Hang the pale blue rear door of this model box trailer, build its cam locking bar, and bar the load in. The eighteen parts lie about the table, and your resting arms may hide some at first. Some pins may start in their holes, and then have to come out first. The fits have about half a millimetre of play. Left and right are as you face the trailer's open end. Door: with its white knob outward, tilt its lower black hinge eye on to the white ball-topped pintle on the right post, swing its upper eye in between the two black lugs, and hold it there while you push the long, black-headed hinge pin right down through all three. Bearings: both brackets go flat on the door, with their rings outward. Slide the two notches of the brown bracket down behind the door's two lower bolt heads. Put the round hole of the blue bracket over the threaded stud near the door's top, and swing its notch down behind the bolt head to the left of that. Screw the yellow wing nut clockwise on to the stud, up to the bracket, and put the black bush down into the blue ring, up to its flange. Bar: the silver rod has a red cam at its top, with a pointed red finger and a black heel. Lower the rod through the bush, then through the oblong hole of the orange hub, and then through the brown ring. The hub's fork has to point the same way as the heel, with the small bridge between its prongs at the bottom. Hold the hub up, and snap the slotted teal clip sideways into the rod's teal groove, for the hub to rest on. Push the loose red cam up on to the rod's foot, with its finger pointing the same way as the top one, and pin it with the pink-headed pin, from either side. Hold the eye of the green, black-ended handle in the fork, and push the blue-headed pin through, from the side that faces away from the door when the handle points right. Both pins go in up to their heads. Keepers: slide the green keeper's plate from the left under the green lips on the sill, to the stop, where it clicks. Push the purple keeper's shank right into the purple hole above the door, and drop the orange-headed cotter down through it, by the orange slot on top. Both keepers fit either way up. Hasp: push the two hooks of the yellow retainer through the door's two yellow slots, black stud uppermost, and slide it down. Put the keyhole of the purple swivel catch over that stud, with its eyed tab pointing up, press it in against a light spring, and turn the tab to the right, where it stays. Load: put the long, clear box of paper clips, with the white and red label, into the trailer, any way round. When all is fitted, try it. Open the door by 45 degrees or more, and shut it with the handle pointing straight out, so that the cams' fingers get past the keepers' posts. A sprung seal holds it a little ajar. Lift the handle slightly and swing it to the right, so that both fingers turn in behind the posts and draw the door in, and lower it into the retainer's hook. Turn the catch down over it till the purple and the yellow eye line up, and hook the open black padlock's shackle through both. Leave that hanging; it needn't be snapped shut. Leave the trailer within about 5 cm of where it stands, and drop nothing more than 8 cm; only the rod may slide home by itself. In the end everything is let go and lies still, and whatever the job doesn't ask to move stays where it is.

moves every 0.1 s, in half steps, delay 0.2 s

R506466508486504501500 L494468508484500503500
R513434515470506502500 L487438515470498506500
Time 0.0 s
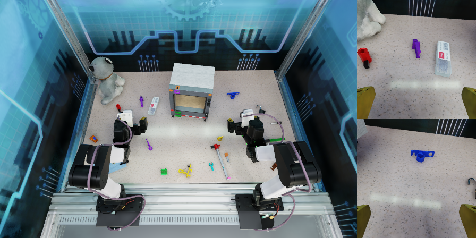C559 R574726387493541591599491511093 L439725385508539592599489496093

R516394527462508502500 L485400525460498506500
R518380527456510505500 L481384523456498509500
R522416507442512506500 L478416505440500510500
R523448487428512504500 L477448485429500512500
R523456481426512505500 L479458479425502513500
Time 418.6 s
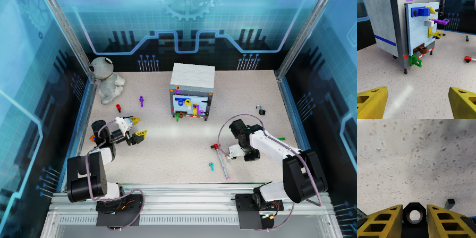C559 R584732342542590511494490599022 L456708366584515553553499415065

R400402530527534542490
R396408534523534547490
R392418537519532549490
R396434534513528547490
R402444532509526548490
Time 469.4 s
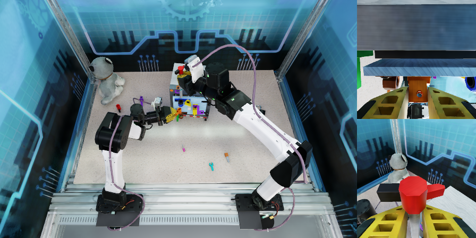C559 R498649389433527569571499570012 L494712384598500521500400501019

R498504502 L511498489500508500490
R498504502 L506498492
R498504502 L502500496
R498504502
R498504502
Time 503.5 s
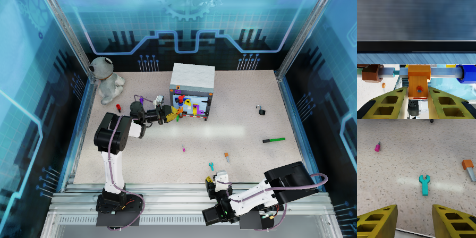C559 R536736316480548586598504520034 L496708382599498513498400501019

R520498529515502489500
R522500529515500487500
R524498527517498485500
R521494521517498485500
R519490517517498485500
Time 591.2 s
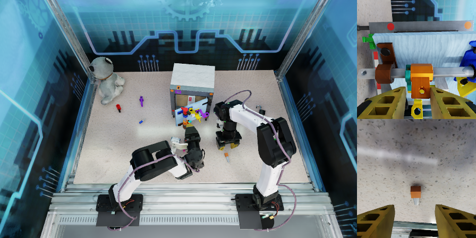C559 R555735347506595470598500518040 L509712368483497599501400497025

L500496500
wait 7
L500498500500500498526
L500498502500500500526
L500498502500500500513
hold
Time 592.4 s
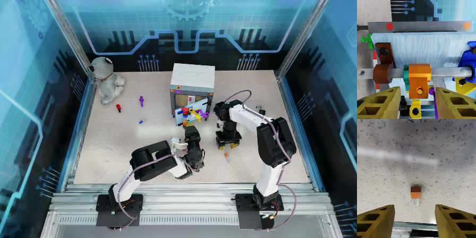C559 R555735348505595470598500518040 L509711368483497599500400497050

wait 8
R500486504 L503502490
R500470508 L507502478
R498486504500498498500 L506504464
R501506490 L507504449
R505514480494498496500 L485508447495500516485
R505514480494498496500 L459516452490498533485
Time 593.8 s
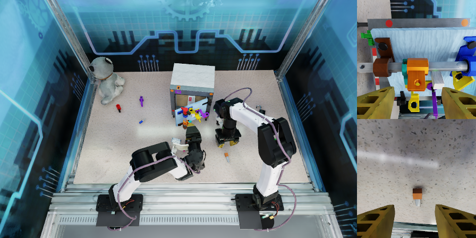C559 R554733350504596473598501518040 L511710365485497599499400497050

R503510484 L439522458487498547492
R501508486 L438518464485498551500
R503508486 L440522468483500557500
R503508486 L440528470482502561500
R503506490 L437534484480502563500
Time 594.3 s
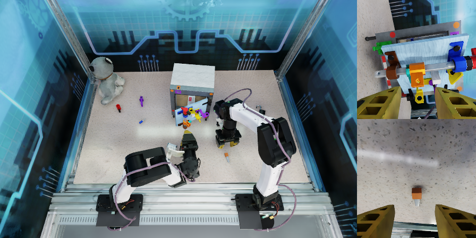C559 R554734349505596472598500518040 L503710356488499599518402502036

R502502494 L434538496478504565500
L433540516474510564500
L430542534470514562500
L431544552465516558500
L438546560463520554500
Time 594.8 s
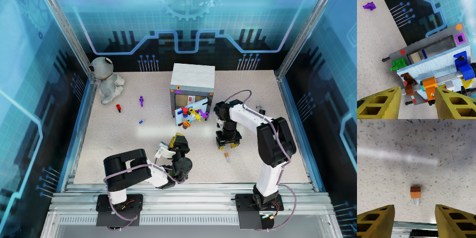C559 R555735348505595470598500518040 L491711357490507599546412511036

L459548543467520546500
L461552542467522544500
L459552545465524544500
L458546541468520538500
L457540543468520538500
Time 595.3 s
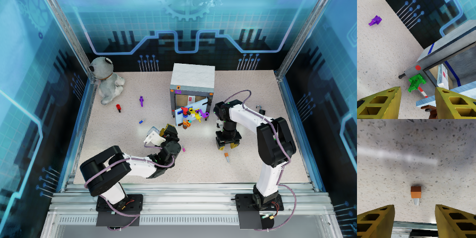C559 R555735348506595470598500518040 L480714368494522597565427520036

L463536546468524538500
L471528544472522532500
L467520552474522530500
L469518554472524530500
L473514548476520526500
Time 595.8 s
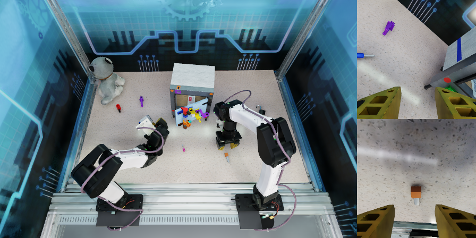C559 R555735348506595470598500518040 L470719377495537593578443527036

L467516550474520528500
L467526552470524532500
L467528546474520530500
L463538550470520532500
L461550550464522534500
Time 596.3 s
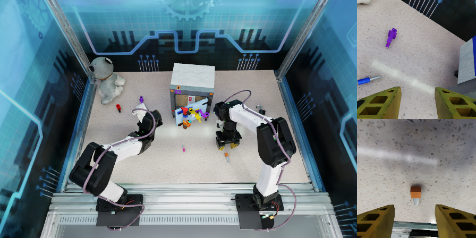C559 R555735348506595470598500518040 L462717388497548588587458526036

L465546546468518530500
L459542549468518530500
L459544549466520532500
L463544544470518528500
L461548542470516526500
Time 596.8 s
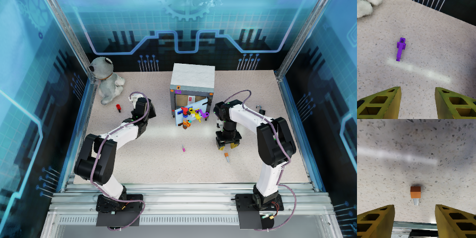C559 R555735348506595470598500518040 L453719398496561579594476523036

L466552534471516524500
L468552536473514522500
L470550532475512520500
L479544519481508515500
L487546515487506511500
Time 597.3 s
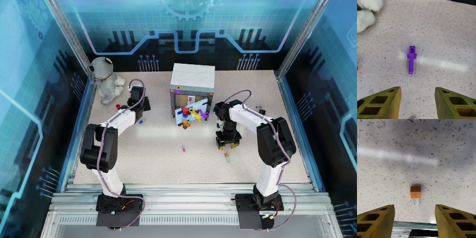C559 R555735348506595470598500518040 L446721408492571570598493518036

L491550513488504507500
L491552517490502505500
L491550521492502502500
L489544521
L491542523
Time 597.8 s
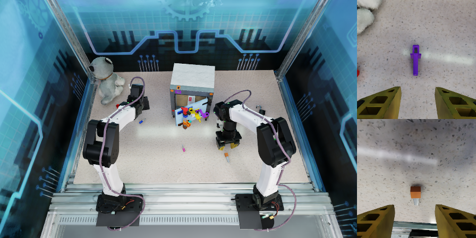C559 R555735348506595470598500518040 L445724409492573567599497515036

L491538525
L493534522
L495528520
L495522520
L495522520
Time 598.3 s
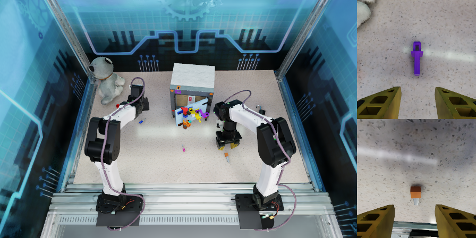C559 R555735348506595470598500518040 L444728410492575565599498515036

L495520520
L495522518
L495518516
L497508512
L499498510
L500492508
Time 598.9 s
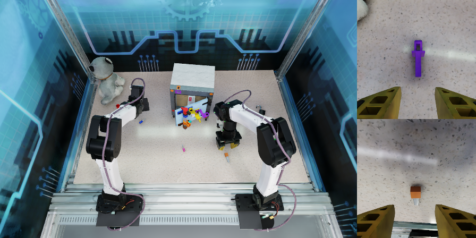C559 R555735348506595470598500518040 L443731411491576564599499515036

L500496504
hold
hold
L500504496
L500504496
